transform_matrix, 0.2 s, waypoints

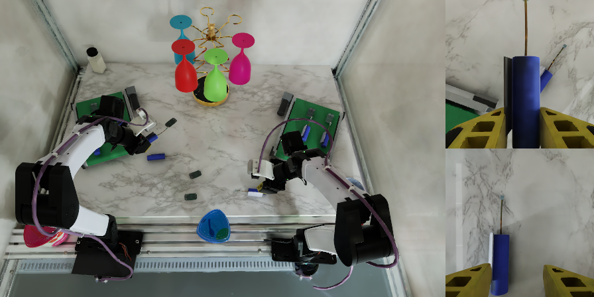R 207 -164 68, 7 53 -85, 100 0 8, 40. L 311 232 101, 33 -37 -87, -71 -71 4, 22. Camera -175 -30 946, 49 0 -87, 4 -100 3
right matrix: -0.039 0.997 0.067 0.207 0.850 -0.003 0.526 -0.164 0.525 0.078 -0.848 0.068; gripper: 0.040
left matrix: 0.628 -0.707 0.326 0.311 -0.601 -0.706 -0.374 0.232 0.495 0.038 -0.868 0.101; gripper: 0.022

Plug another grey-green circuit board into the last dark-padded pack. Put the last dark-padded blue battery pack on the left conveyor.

right matrix: 0.010 1.000 0.004 0.187 0.870 -0.011 0.493 -0.175 0.493 -0.001 -0.870 0.059
left matrix: 0.761 -0.470 0.447 0.327 -0.403 -0.883 -0.242 0.263 0.508 0.004 -0.861 0.099; gripper: 0.000
